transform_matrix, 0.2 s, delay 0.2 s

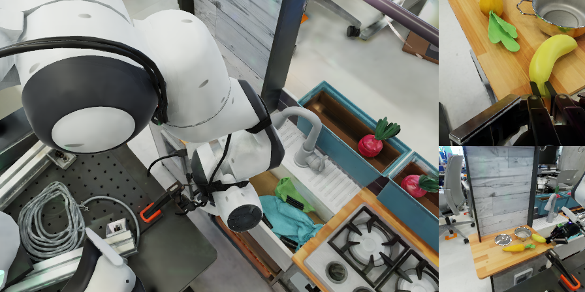R 517 -30 17, 32 70 -63, 91 -41 0, 12. Camera 248 -392 881, 30 37 -88, 78 -63 0
matrix: 0.257 0.912 0.320 0.517 0.579 -0.410 0.704 -0.030 0.773 0.004 -0.634 0.017; gripper: 0.012

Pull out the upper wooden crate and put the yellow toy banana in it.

matrix: 0.262 0.912 0.316 0.517 0.574 -0.410 0.708 -0.029 0.776 -0.004 -0.631 0.018; gripper: 0.000
